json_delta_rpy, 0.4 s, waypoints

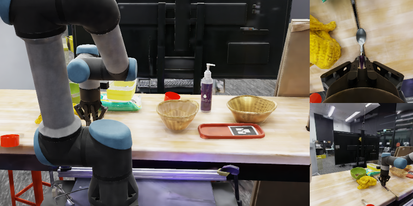R 335 62 21, 0 0 -100, -39 -92 0, 15. Camera -909 17 563, 93 -14 -35, -15 -99 0

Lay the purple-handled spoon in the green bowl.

{"arm": {"position": {"x": 10.0, "y": 7.0, "z": 75.7}, "rotation": {"roll": 0.6, "pitch": 0.6, "yaw": -0.9}, "grip": 0.00}}
